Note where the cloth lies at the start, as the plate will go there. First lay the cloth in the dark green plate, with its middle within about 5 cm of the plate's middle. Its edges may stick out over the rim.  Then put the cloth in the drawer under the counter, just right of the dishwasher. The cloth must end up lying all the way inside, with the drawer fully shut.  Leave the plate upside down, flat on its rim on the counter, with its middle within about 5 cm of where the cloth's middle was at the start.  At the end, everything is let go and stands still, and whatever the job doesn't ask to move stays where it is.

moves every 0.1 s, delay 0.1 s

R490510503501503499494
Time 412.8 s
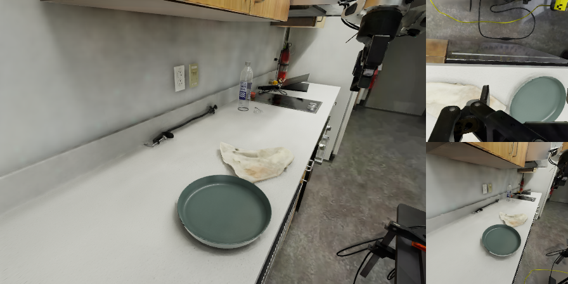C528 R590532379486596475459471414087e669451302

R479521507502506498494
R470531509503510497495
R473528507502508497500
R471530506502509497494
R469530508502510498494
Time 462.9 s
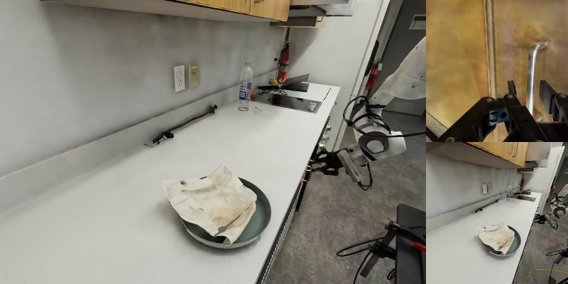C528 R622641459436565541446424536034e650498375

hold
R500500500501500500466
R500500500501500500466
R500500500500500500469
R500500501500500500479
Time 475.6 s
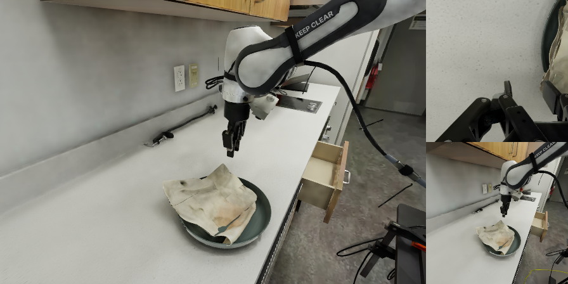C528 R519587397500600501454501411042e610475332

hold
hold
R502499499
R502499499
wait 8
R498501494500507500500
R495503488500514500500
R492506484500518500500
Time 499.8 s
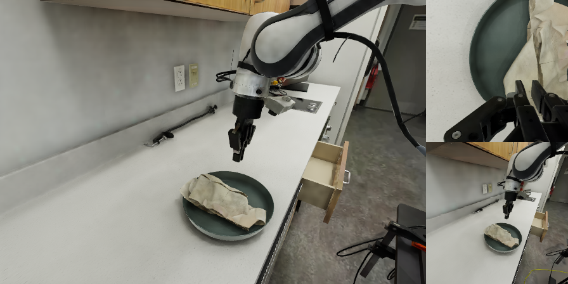C528 R520582378489598483449480417015e618467328

R481520517492495506515
R480517513492495506512
R481514511493495505500
R483511509493496505500
R485509506493496504500
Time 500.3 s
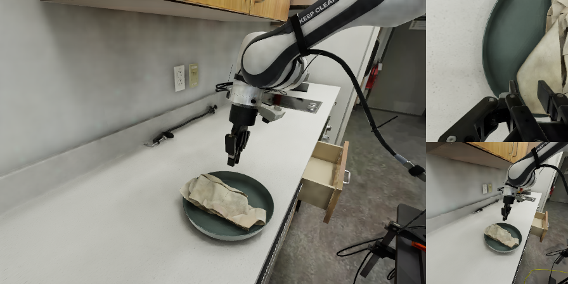C528 R518589384487597479452475416030e613473334

R487507504493496504500
R488506503493496504500
R489505503492496504500
R489505502492497504500
R490503501493497503500
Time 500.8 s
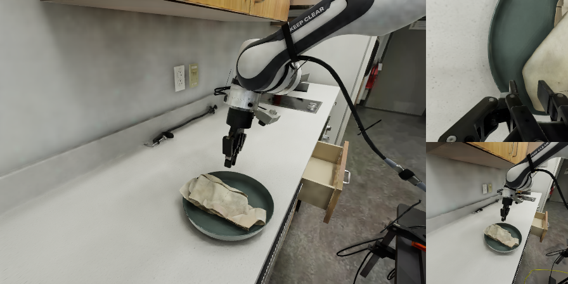C528 R516592387485596476454472416030e612476337

R491501499494497503500
R491499497494497503500
R492498496494497503500
R493498496494498502500
R493498496495498502500
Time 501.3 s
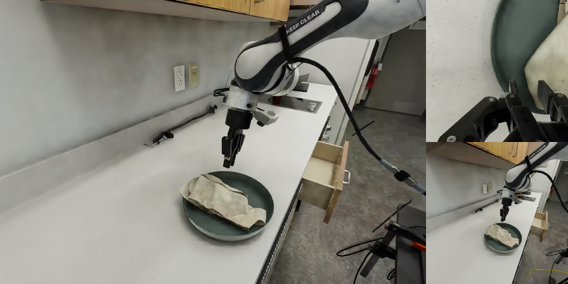C528 R515593387485595474455470416030e611478338

R494499498496498502500
R496500499497499502500
R498501500
hold
hold
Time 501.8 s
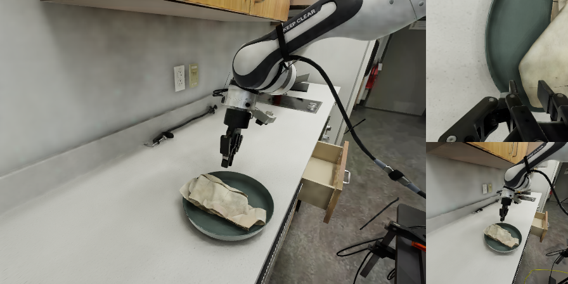C528 R514593387483594470457466417030e611479340

hold
hold
hold
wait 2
R500505499497504502500
R500509498493506504500
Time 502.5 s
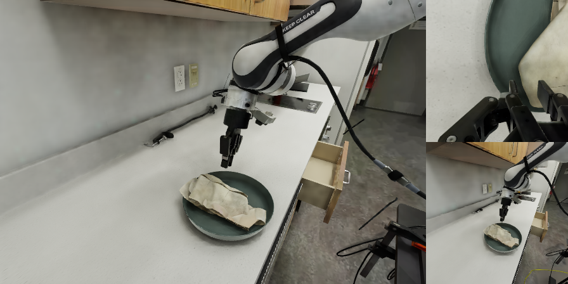C528 R513593386482594469456465417030e611480341

R500514498491508505500
R502513500494506504500
R502513500495505504500
R501512498495505504500
R500511497495506505500
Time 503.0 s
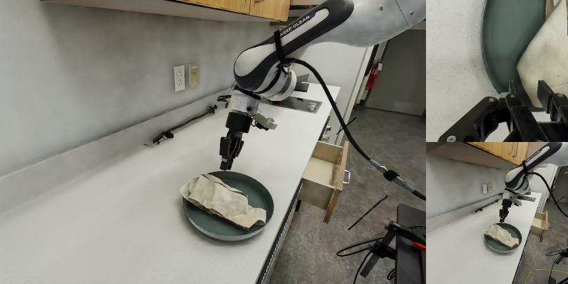C528 R513596386475589462452454425030e611482344

R500513498495506505500
R501514499495506505500
R501512501497505504500
R501509501500503502500
R501506501
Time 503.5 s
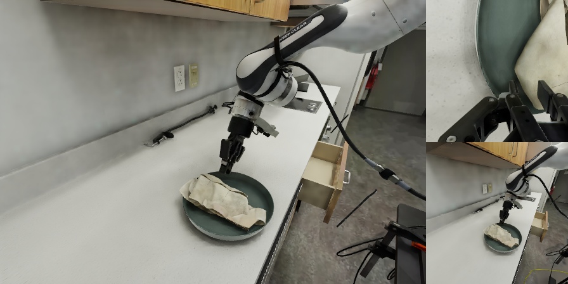C528 R513599386469584456450446432030e612483346

R500504500
R500504500
R501504501
R502504500
R503503500
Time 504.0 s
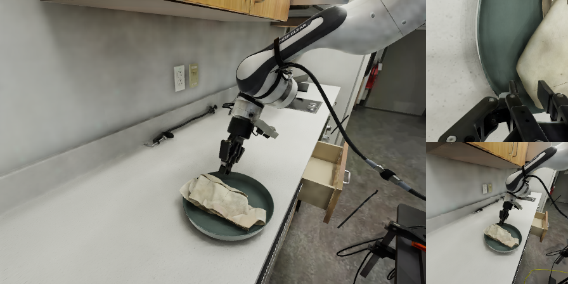C528 R512599386468585458450447431030e612483346

R503501499
R502499499
R501497499
R501497499
R501497500
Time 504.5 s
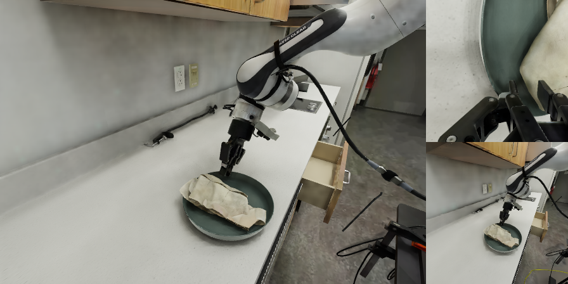C528 R513600386468585458450448431030e612483346

R501498500
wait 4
R499503499499500500500
R498505498
R498507497498501500500
R496509496
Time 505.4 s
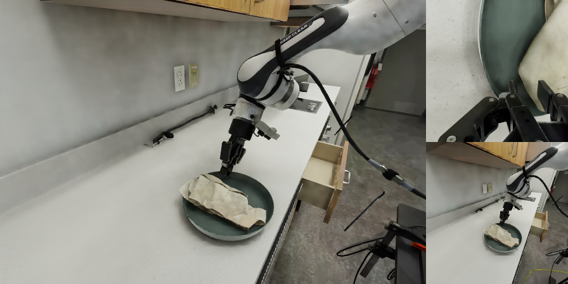C528 R513600385468585458450447431030e612483346

R495510496
R494511497
R492512497
R492513498
R492513498
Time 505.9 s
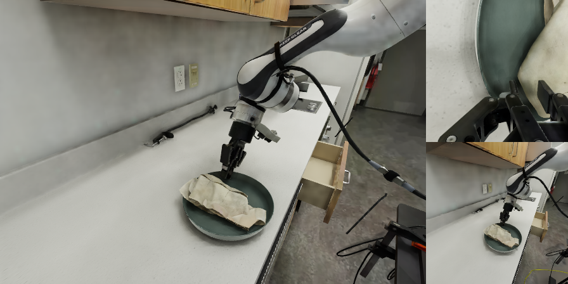C528 R513602383468585457449447432030e612483346

R491514498
R491514498
R491513498
R491513498
R490514497
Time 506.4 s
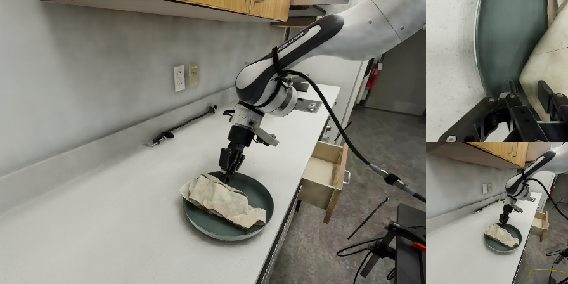C528 R512604382468584457449446433030e611484346

R491513497
R490515497
R490516497
R491516496
R500500500
